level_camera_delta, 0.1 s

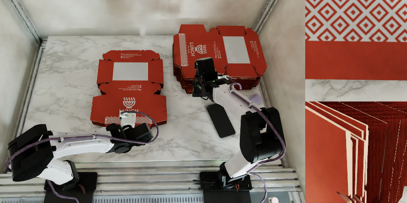R 215 847 557, 1 75 66, 0 66 -75, 92. L -83 902 322, 1 85 53, 100 0 -2, 93. Camera 967, 1 89 46, 100 -2 0

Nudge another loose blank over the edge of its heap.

R498502517504499502501 L481491466511494503500
